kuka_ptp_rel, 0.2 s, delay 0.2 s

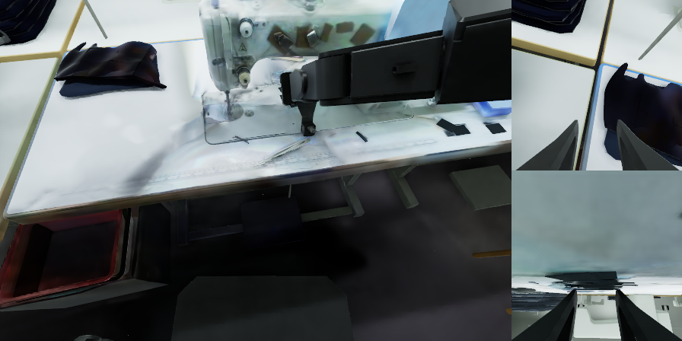R joints -80 20 109 -88 64 55 -5, 681 -71 23, 68 10 -72, -16 99 -1, 38. L joints 50 -56 -33 60 71 12 -47, 700 583 137, 74 13 -66, 33 -92 20, 39. Torso joints 120. Base. Camera 220 27 420, 50 0 -87, 0 -100 0

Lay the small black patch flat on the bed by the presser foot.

R: GRIP(32.0)
L: GRIP(39.8)
